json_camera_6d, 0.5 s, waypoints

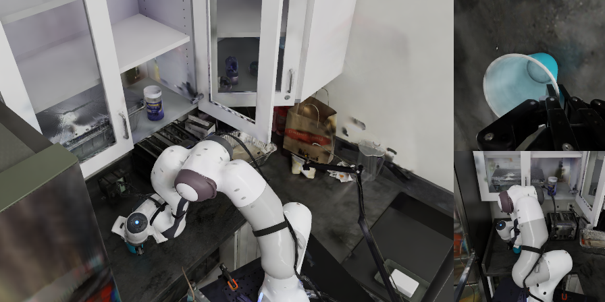R -365 370 1718, -20 38 90, 37 88 -29, 9. Camera 1519, 0 -75 -66
{"arm": {"position": [-0.365, 0.370, 1.718], "rotation": [0.907, -0.277, 0.317, 0.371, 0.882, -0.291], "gripper": 0.009}}

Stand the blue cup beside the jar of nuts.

{"arm": {"position": [-0.349, 0.288, 1.637], "rotation": [0.909, -0.274, 0.314, 0.348, 0.913, -0.211], "gripper": 0.009}}
